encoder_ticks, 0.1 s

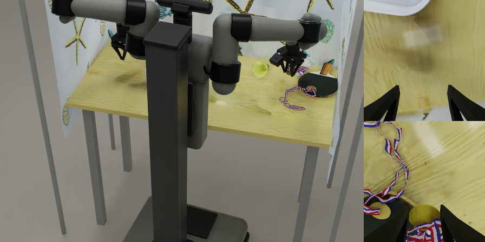R joints -73 59 -77 -82 -24 -44 -58, 468 -286 77, -1 1 -100, 47 88 0, 36. L joints -80 108 -90 -132 -5 9 -65, 286 337 130, 1 -1 -100, -100 9 -1, 55. Torso joints 509. Base. Camera -1503 -577 1332, 74 28 -61, 35 -94 0
1221,2717,1176,1119,1769,1543,1388,36,1134,3279,1028,544,1989,2151,1313,55,509,0,0,2048

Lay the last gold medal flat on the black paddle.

1218,2723,1179,1152,1856,1628,1337,24,1134,3279,1028,544,1989,2151,1313,56,509,0,0,2048
